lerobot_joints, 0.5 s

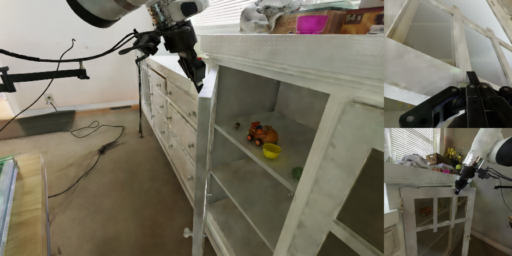R joints -14 -3 13 -148 -32 169 44, 535 14 -133, 40 -10 -91, 25 97 1, 0. Camera 216 -380 -4, 53 72 -44, 81 -59 1
{"j1.pos": -13.6, "j2.pos": -2.5, "j3.pos": 12.9, "j4.pos": -147.8, "j5.pos": -31.9, "j6.pos": 168.9, "j7.pos": 43.6, "grip.pos": 0}

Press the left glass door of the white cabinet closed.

{"j1.pos": -16.7, "j2.pos": 8.2, "j3.pos": 9.7, "j4.pos": -136.9, "j5.pos": -36.4, "j6.pos": 171.5, "j7.pos": 40.7, "grip.pos": 0}
